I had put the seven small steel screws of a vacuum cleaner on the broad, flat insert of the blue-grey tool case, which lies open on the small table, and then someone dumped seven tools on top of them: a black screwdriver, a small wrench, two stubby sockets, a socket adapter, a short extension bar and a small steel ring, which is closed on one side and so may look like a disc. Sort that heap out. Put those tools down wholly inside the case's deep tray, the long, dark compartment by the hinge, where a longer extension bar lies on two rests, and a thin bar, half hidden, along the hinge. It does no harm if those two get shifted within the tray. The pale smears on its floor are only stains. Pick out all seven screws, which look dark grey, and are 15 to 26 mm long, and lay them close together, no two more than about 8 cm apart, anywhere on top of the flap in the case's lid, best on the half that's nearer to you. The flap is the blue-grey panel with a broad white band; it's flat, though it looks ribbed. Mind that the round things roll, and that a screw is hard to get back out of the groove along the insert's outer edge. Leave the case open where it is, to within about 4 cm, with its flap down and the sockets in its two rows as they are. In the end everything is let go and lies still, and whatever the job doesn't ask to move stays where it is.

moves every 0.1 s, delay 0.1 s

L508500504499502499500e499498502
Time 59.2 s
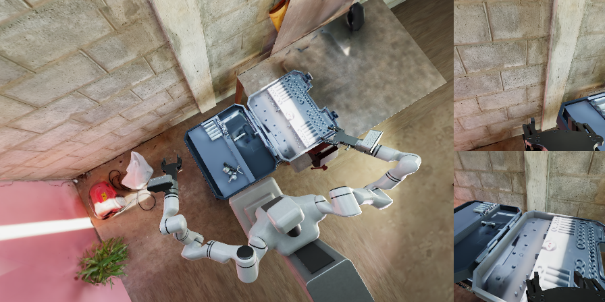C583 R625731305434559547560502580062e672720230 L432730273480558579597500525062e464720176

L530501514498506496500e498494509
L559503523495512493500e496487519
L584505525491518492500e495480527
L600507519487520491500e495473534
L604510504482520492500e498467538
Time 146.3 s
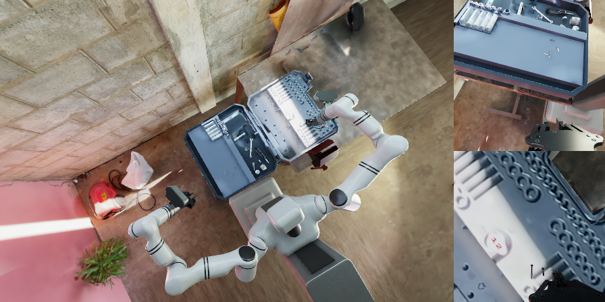C583 R617757321500600500600500492003e647666279 L459742225535591521570490429019e457677165

hold
R501508500
R500515500
R501513498
R500507499
R501502500500500500514
R501500499500500500512
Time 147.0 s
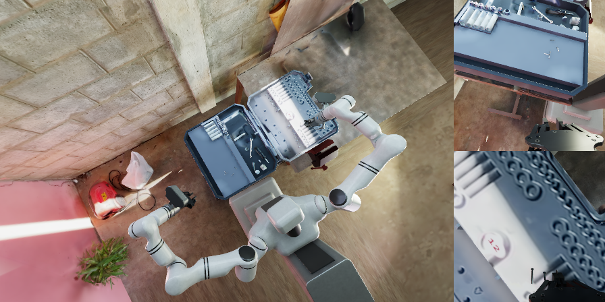C583 R617762321500600500600500492004e648668280 L459742225535591521570490429019e457677165

R501495500500500500508
R501491500
R500484501
R499480500
R500487501
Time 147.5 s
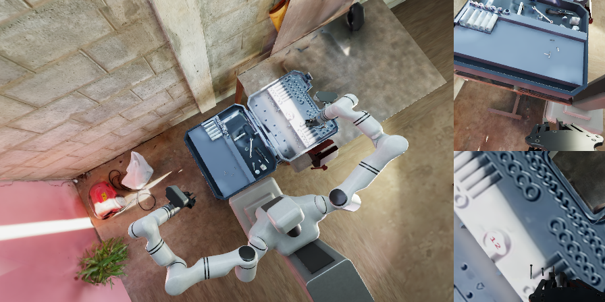C583 R617757321500600500600500492014e647666279 L459742225535591521570490429019e457677165

R500496501
hold
hold
R496500500500499501500e498501501
R484500501500493502500e494503505
R467500503500486503500e487506511
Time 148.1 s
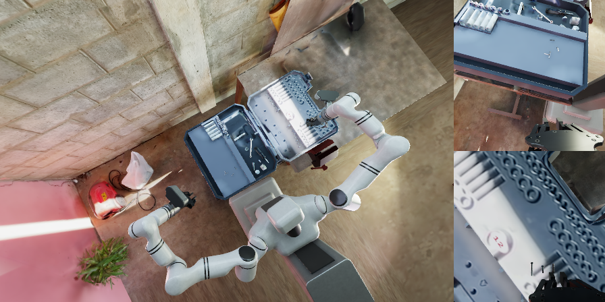C583 R616755321499600500600501494014e646666279 L459742225535591521570490429019e457677165

R451500503500479505500e479509515
R437500500500473506500e471510518
R426498495500468506500e463511519
R417497487501463506500e455511518
R410495479501459506500e447509515
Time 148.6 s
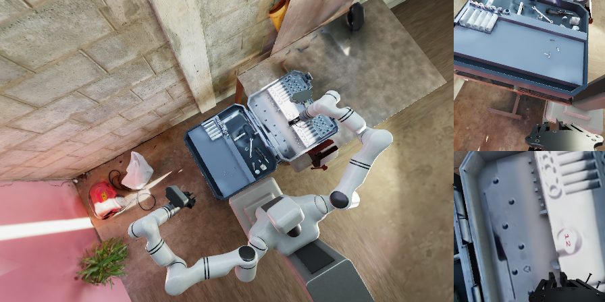C583 R587754321491600498591509541014e633669286 L459742225535591521570490429019e457677165

R408493470502456505500e440507510
R409493460503455504500e435504503
R413493450503453503500e432502495
R421494442504453501500e431501487
R430496437505454500500e433500480
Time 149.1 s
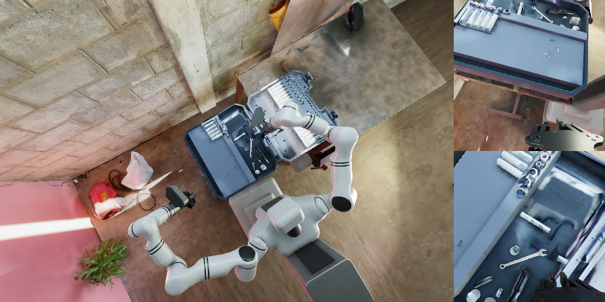C583 R542750302487599493530511595014e603672287 L459742225535591521570490429019e457677165

R440498434505455499500e438500473
R452500435505457498500e443500468
R463503437506461497500e451500465
R473506443506466496500e458501464
R481507451505470496500e466502466
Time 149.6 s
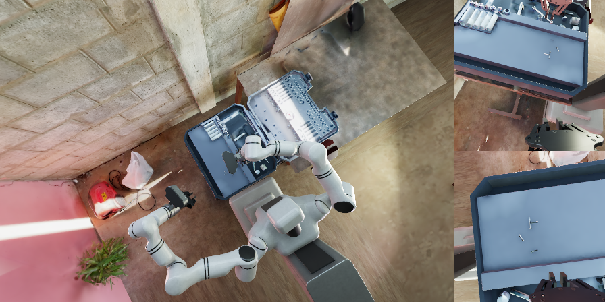C583 R517750270494600495455502589014e575672274 L459742225535591521570490429019e457677165

R488507462504477496500e474502471
R493506472503483497500e482502478
R497504484502490498500e490501487
R499502494501497499500e496501495
hold
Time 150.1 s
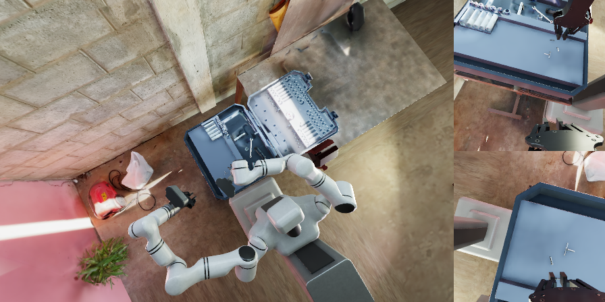C583 R512752255500600499428500570014e565672262 L459742225535591521570490429019e457677165

hold
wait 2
R495509495500498500500
R490517489500497500500
R494521491
R499521497
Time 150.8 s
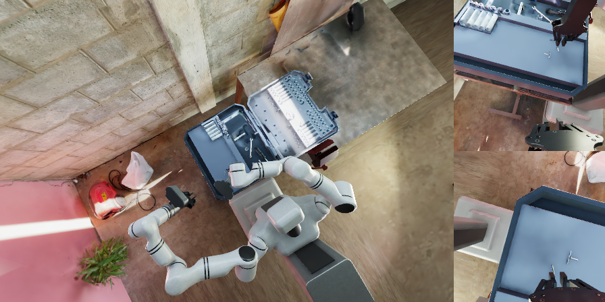C583 R510757252500600499427500568014e563675260 L459742225535591521570490429019e457677165

R501514501
R500508500
R500505500
R500505500
R501505501500500500486
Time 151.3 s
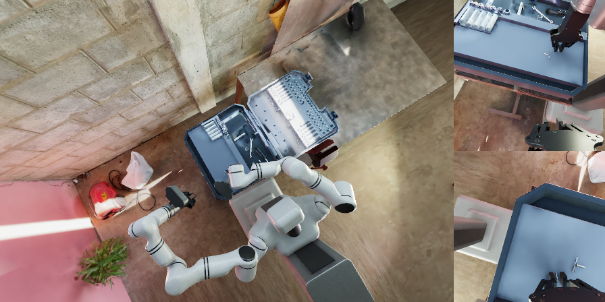C583 R509762252500600500427500568013e562678260 L459742225535591521570490429019e457677165

R501505501500500500486
R502503499
R502502499
R502498499
R502495499
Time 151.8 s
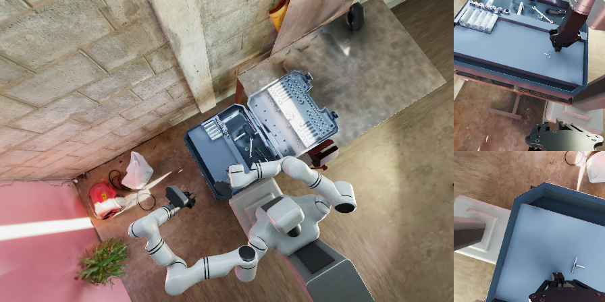C583 R509762252499600500427500568003e562677260 L459742225535591521570490429019e457677165

R501479499
R499465500
R498476501
R499492501
hold
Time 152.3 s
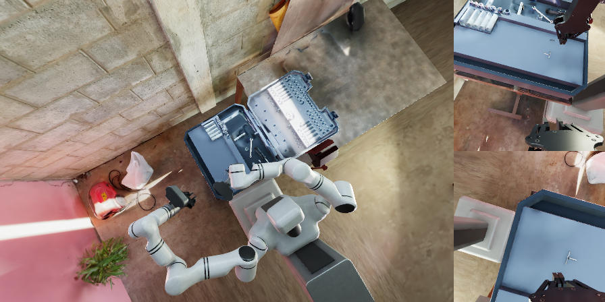C583 R509753252500600500427500568003e563673259 L459742225535591521570490429019e457677165

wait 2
R500499502500501500498e501499501
R501498507499505501498e504499506
R503496516498511502498e510499515
R506495525497517503498e515499522
R510495533496522503498e521499527
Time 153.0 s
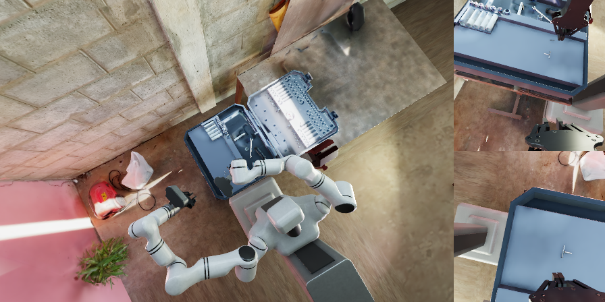C583 R510752256498600498435501576003e566673263 L459742225535591521570490429019e457677165

R515495541495526503498e527500531
R520496546494530503498e533500534
R527497551494533503498e540501535
R536499556495536502498e547502534
R544501557495539501498e552503531
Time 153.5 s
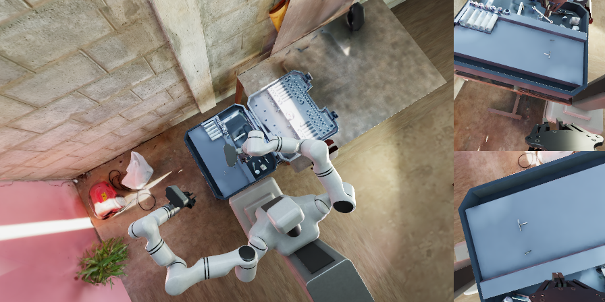C583 R520750278490599491483507598003e581673278 L459742225535591521570490429019e457677165

R552503557495541500498e557503526
R561506555496541499498e560502521
R567508550496541499498e563501514
R573508544497541498498e563500508
R578508538498541496498e560499501
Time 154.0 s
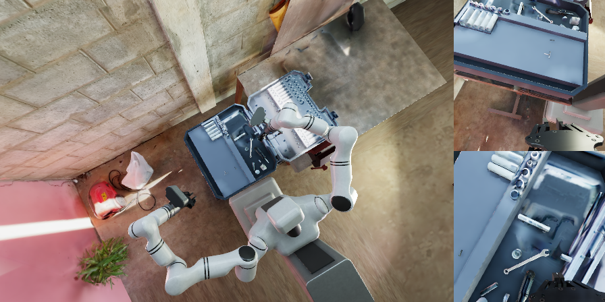C583 R549753305485599492555515582003e610674289 L459742225535591521570490429019e457677165

R580509530498539495498e556497495
R579509523499537494498e551494490
R575506515499535494498e545492486
R571505508499531494498e540491484
R564504504500527494498e533491484
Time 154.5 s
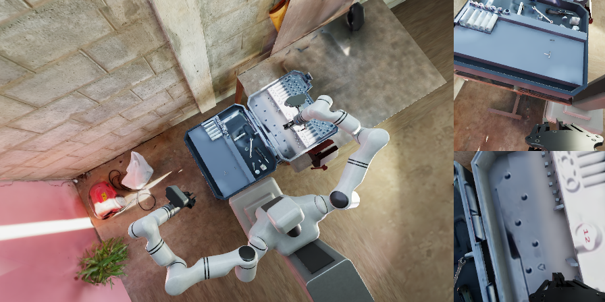C583 R588757317491600498596509527003e636672286 L459742225535591521570490429019e457677165

R554502500500523494498e526492485
R543501498500518495498e520492487
R532500498501513496498e514494489
R519500498501508498498e509496493
R508500500e504498497
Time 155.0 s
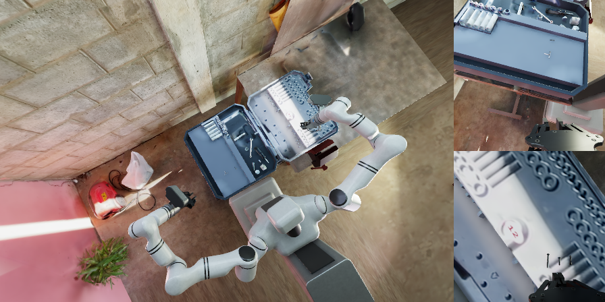C583 R610758317500600500600500493003e647668280 L459742225535591521570490429019e457677165

R502500500
hold
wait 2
R500508500
R500516500
R501513499
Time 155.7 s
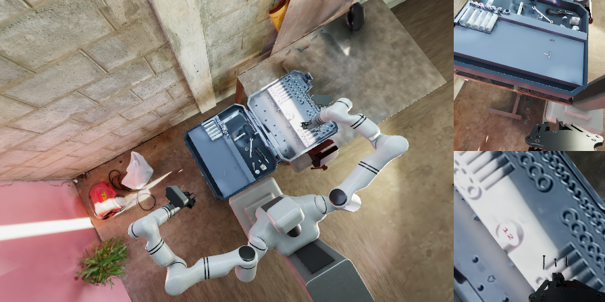C583 R611759318500600501600500492003e648668280 L459742225535591521570490429019e457677165

R500507499
R500502500500500500514
R500500500500500500511
R501495500500500500507
R502491500
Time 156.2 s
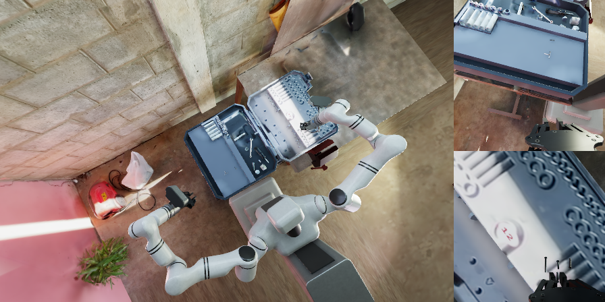C583 R611761317499600500600501492012e648669280 L459742225535591521570490429019e457677165

R500485501
R499480501
R500487501
R500496501
hold
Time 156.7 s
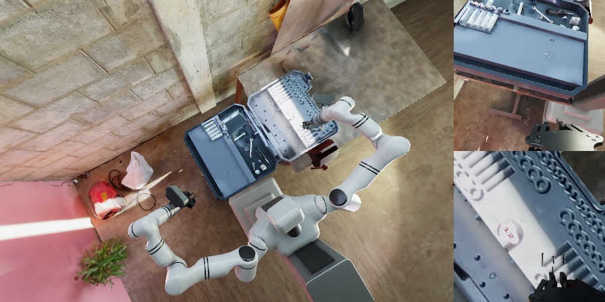C583 R611755317500600500600500491012e647667279 L459742225535591521570490429019e457677165

hold
R494500501500499500500e496502503
R476500502499496502500e489506509
R452500502499492505500e478510516
R429499499500488507500e466513521
R412497492499486507500e453514523
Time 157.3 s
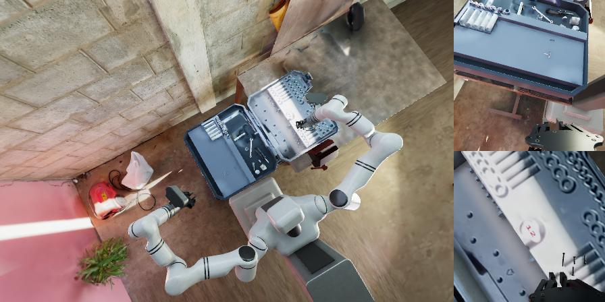C583 R598755318495600500600505499012e640669283 L459742225535591521570490429019e457677165

R399494481499483507500e439514521
R393492467499480505500e428511515
R393492452499478503500e419508505
R399492438499477501500e415504493
R412494428500478498500e416502481
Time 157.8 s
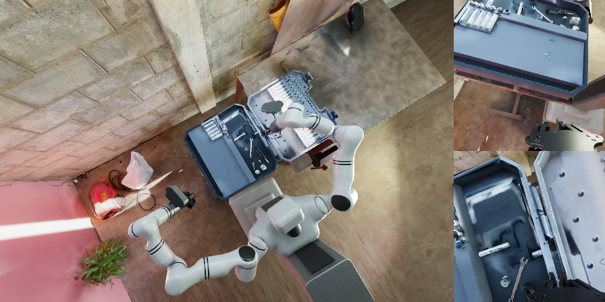C583 R548751303487599495595514529012e608674289 L459742225535591521570490429019e457677165

R428498423502479496500e422501470
R445503424503480495500e432501463
R461506431504483494500e443501460
R475507442505486494500e456501462
R485507456505490495500e469502469
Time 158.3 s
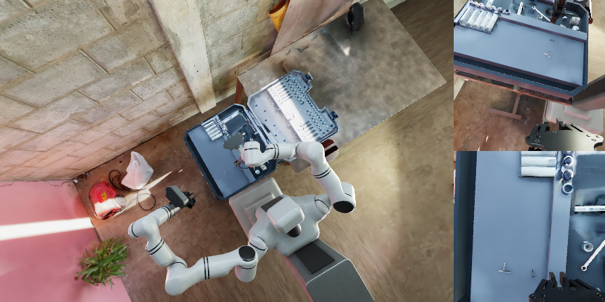C583 R518751267496600497581505559012e575675274 L459742225535591521570490429019e457677165

R493505475503494497500e482502481
R498503490501497499500e494501493
hold
hold
hold
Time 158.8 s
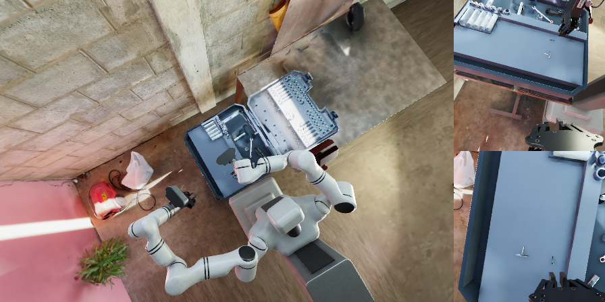C583 R516753258500600500576500565012e567676266 L459742225535591521570490429019e457677165

hold
R495508506
R490517512
R494521509
R499522502
R501515499
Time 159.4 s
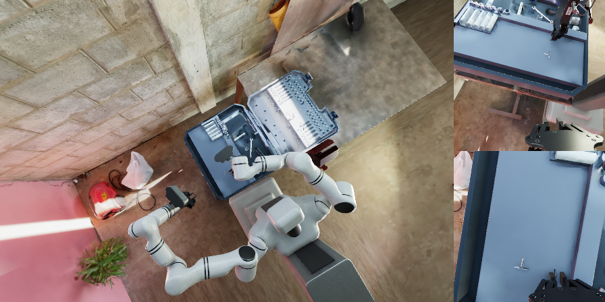C583 R513759261499600500576500565012e566678265 L459742225535591521570490429019e457677165

R501508499
R500505500
R500506500
R500505500500500500487
R500505500500500500487
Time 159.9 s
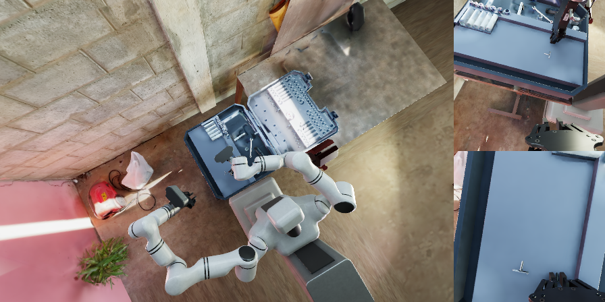C583 R513762261500600500576500565008e566680266 L459742225535591521570490429019e457677165

R500503499
R500503499
R500499499
R500495499
R500479499
R500465500
R499476500
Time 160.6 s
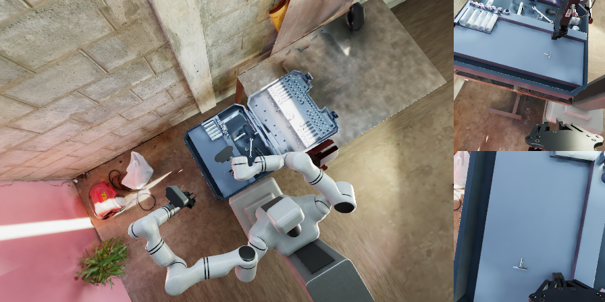C583 R514757261500600500576500565003e566679265 L459742225535591521570490429019e457677165

R499492500
hold
hold
hold
R501499504500501500498e501500502
R505497517498504501498e509499511
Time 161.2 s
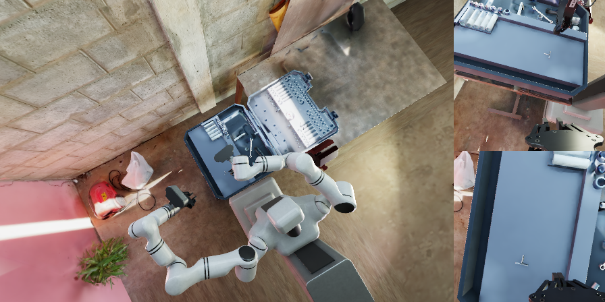C583 R513753261500600500576500565003e567676266 L459742225535591521570490429019e457677165

R511496536497507503498e520498523
R520495554497512505498e533498534
R532496567497515505498e544499539
R547499578497518504498e555500539
R564503582498520503498e565501536
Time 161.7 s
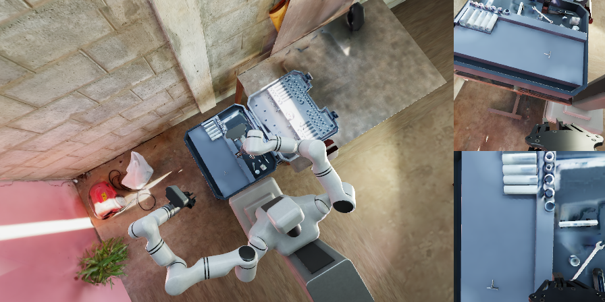C583 R523751284493600495586508551003e581675278 L459742225535591521570490429019e457677165

R581507579499521502498e574501530
R596510573499522501498e579500521
R607510562500522498498e578498510
R612509548501522496498e573495500
R609508533501519495498e566492492
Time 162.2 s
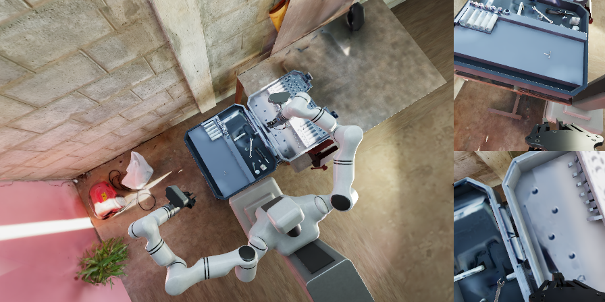C583 R568755320491600497598510517003e616675290 L459742225535591521570490429019e457677165

R602506521501517494498e556490486
R585502510501514494498e544490485
R564500504501510495498e531492486
R539500501501506497498e518494491
R516500500e508497496
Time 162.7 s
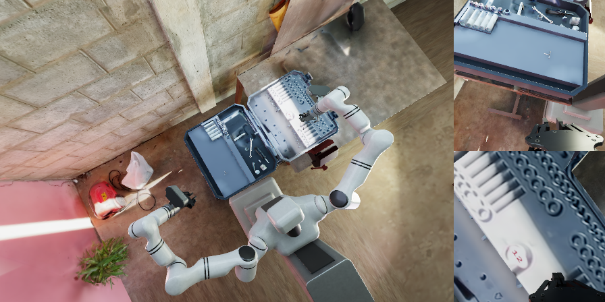C583 R610758329500600500600500493003e639671285 L459742225535591521570490429019e457677165

R503500500
hold
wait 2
R500508500
R500515500
R501513499
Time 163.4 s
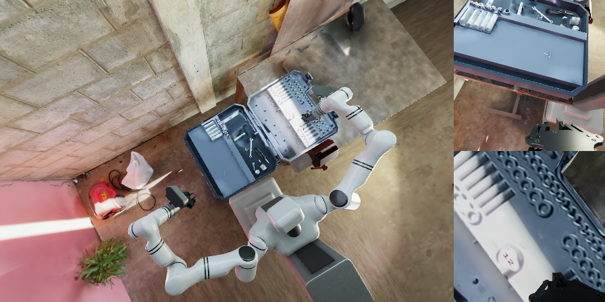C583 R612759329500600501600500492003e641671284 L459742225535591521570490429019e457677165

R501507499
R501502500500500500514
R501500499500500500509
R501495500500500500505
R501491500
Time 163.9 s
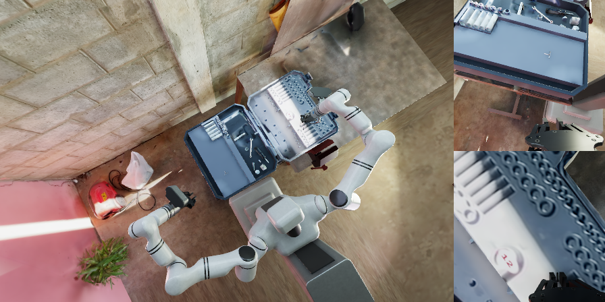C583 R612761328500600500600500492012e641672284 L459742225535591521570490429019e457677165

R500484501
R499480500
R500487501
R500495501
hold
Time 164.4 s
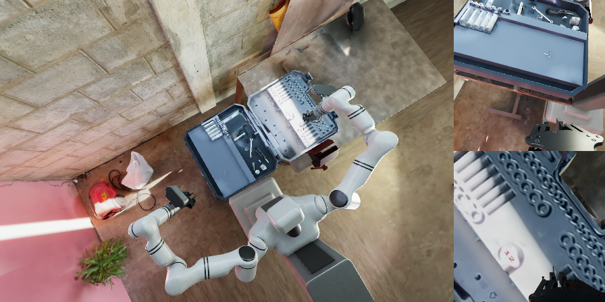C583 R612755328500600500600500492011e641670284 L459742225535591521570490429019e457677165

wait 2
R494500501e496501502
R479500502500498502500e489503506
R457501502499496504500e479506510
R436500500499494506500e468508513
R416498495499492508500e458508514
